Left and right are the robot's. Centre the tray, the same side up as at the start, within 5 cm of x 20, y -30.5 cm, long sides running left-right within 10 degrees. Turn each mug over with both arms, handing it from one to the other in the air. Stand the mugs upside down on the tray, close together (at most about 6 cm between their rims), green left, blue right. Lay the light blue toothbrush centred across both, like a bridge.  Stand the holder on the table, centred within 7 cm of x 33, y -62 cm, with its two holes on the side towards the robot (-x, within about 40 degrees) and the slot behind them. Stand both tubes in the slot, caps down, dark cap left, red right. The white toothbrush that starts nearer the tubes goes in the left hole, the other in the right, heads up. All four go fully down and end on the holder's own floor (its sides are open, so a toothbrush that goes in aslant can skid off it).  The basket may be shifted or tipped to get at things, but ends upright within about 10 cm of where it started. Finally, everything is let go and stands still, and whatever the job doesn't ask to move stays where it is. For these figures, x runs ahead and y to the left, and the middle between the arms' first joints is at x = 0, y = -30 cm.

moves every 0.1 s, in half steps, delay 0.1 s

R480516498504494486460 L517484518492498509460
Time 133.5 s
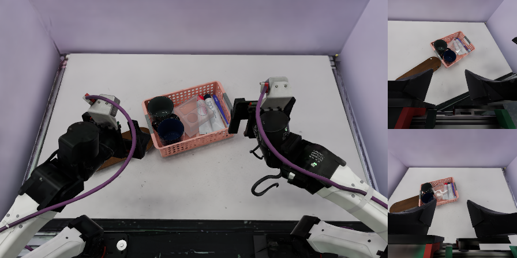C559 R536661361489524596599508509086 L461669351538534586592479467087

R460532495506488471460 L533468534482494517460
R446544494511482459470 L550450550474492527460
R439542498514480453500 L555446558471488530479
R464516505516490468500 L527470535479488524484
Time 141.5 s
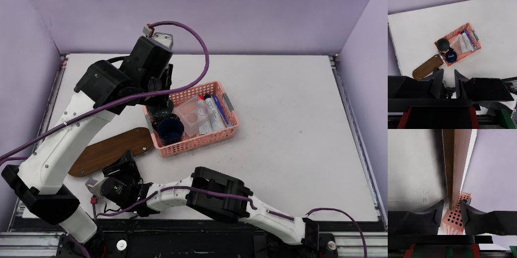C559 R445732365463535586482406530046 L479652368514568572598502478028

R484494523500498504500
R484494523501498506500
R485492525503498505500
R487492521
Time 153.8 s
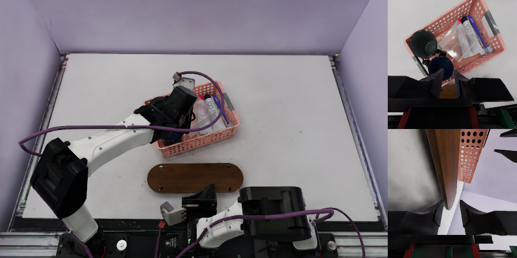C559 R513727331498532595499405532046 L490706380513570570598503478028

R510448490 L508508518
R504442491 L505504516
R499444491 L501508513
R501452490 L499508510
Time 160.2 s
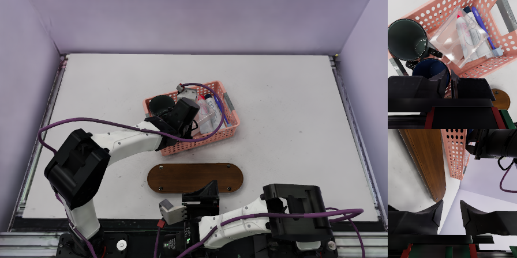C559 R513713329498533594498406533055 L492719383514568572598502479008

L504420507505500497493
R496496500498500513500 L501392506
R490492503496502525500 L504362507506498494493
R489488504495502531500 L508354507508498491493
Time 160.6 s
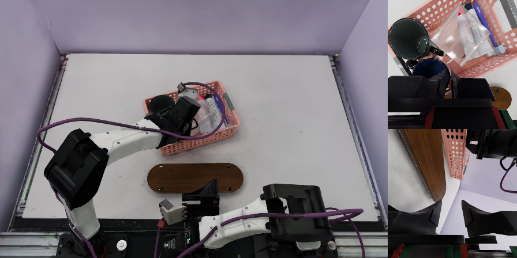C559 R514714329498533594499406533056 L491715382512571570597505478008

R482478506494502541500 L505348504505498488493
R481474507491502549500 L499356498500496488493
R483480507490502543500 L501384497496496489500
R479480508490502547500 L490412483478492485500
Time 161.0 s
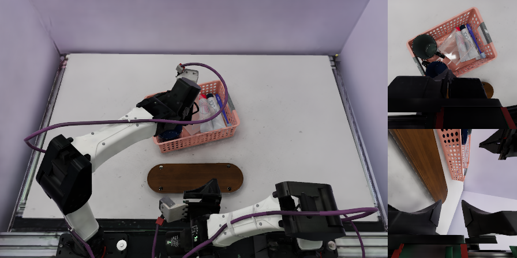C559 R512711329491534594518408535056 L494693385516566573598501478000

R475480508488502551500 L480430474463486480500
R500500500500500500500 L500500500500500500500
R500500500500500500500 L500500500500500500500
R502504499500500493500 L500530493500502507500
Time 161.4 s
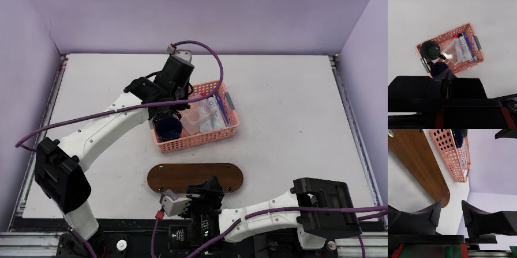C559 R512711330490535593524410536056 L491689386516569571598498480000

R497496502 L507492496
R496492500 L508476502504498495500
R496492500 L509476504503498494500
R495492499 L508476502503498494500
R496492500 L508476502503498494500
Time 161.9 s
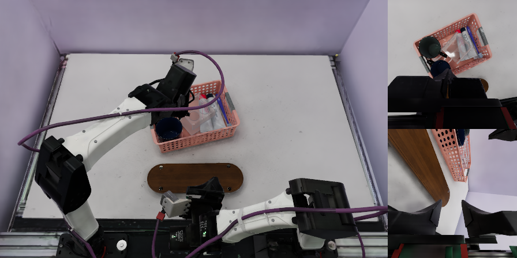C559 R512711330490535593523410536056 L491690385515570570598499479000

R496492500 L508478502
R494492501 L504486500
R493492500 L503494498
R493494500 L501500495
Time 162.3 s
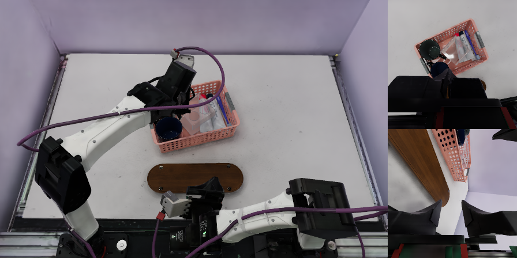C559 R512711330490535593523410536056 L492687386516568571598498479000

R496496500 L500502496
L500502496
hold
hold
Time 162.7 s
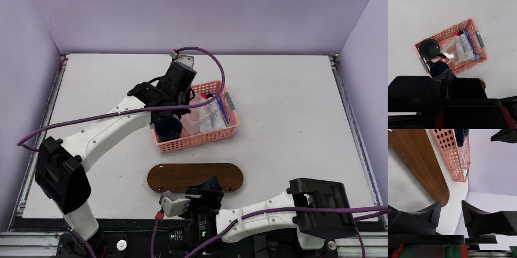C559 R511710330490535593524410536056 L492688385516569571598497480000

L498528501500500500528
L498550504500500500528
L496566505500500500524
L496556505
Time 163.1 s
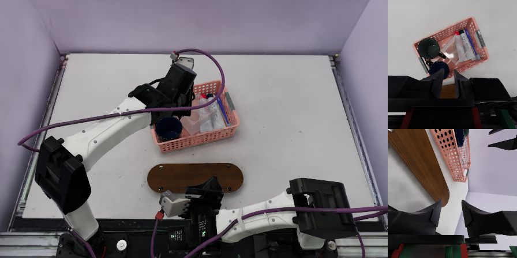C559 R511710330490535593524410536056 L491694385515570570598499480028

L499542510
L501534513505500497500
L500538512
L496538509
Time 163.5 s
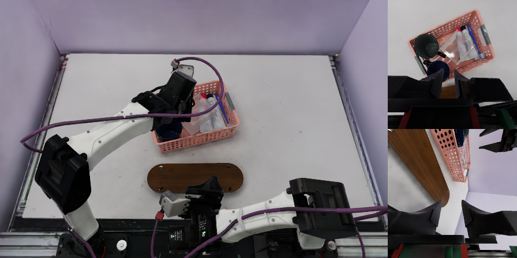C559 R511710330490535593524410536056 L491698385516569570598498480028

L497536511
L496536509
L494536510
L493538508
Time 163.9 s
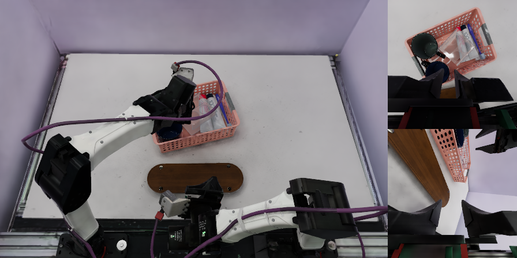C559 R511710330490535593524410536056 L492700385516568571598497480028

L493538508
L492536507
L492532507
L492528507
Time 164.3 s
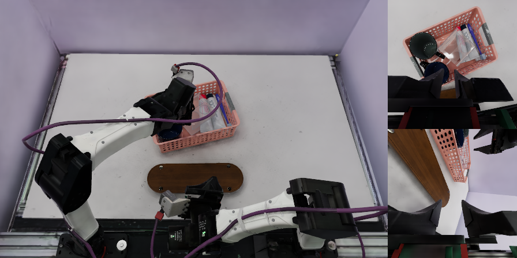C559 R511710330490535593524410536056 L492701386517568571598497480028

L494528506
L493528504
L493526504
L495520503
